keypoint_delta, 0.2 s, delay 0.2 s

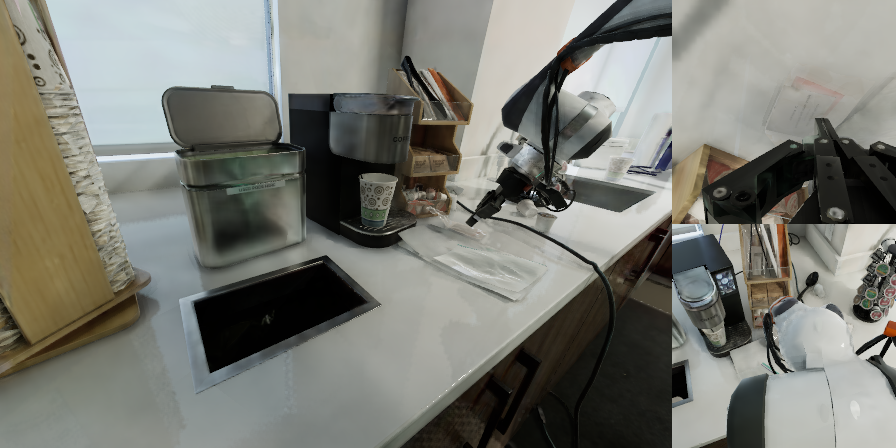R 373 283 657, -45 87 19, -44 -3 -90, 0. Camera 316, 2 42 91, 100 -4 0

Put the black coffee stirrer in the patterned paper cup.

R495515508502499511498500503
